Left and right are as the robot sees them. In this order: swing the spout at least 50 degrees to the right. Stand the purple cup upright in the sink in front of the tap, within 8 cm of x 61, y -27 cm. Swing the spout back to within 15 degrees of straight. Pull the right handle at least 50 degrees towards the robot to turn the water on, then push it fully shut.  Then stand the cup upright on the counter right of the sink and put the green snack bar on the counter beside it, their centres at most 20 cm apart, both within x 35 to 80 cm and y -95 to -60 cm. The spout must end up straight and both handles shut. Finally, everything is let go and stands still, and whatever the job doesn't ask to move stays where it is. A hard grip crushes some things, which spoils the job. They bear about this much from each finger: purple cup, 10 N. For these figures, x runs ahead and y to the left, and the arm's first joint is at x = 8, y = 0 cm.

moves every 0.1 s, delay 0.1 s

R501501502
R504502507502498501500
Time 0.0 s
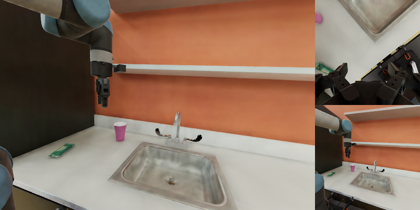C510 R446526367500600499555499416085

R509505515504495503500
R515507523507493504500
R521511529508491505500
R527512534511489505500
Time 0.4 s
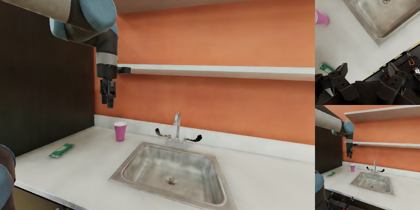C510 R451527374496600507561508421085

R532515538513487505500
R538515541515485503500
R543516541517484502500
R549516540518483500500
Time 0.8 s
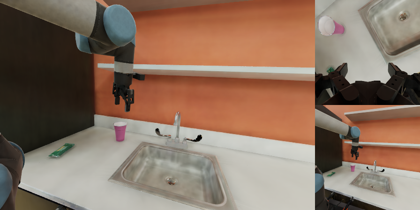C510 R464532389489597524574524436085

R553516538520483499500
R557516535521483496500
R560515530522483494500
R561514525522483491500
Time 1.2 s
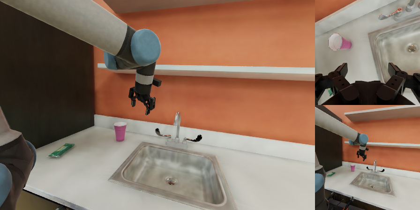C510 R485536402486588546586533462085

R561514519522484490500
R560513514521485488500
R557512508520487487500
R553511504518488486500
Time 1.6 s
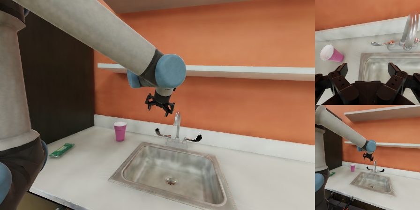C510 R507540408488574566596526488085

R548509500517490486500
R543509497515492486500
R536507495512493487500
R528507494509495489500
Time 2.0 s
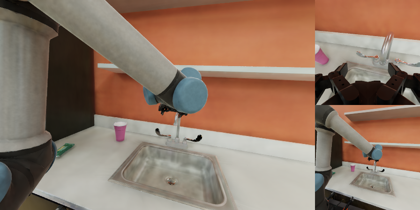C510 R523542408493562578600508503085

R520506495507496492500
R512505496505498496500
R505504498
R501503498
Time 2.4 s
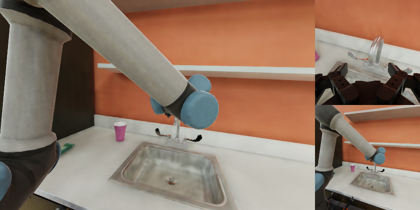C510 R529543406494557582600500507085

R500503499
R500503499
R500503499
R500502499
R500502499
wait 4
R500504505500500500460
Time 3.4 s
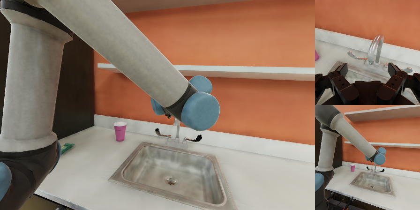C510 R529543406494557582600500507085

R501508510500500500460
R501510513500500500460
R501510514500500500467
R501509514500500500482
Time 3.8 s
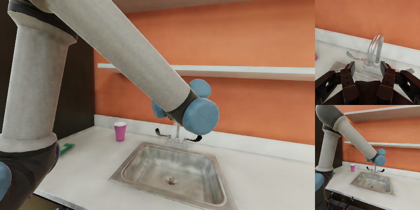C510 R529547409494557582600501507045

R502509515500500499491
R502508515
R501507513
R500507513
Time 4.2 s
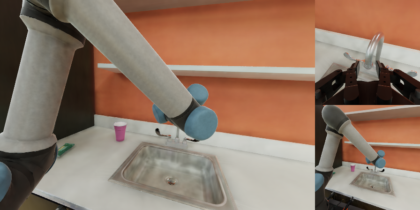C510 R530550414495557582600500506035

R500507513
R499508516
R499508516
R499507514
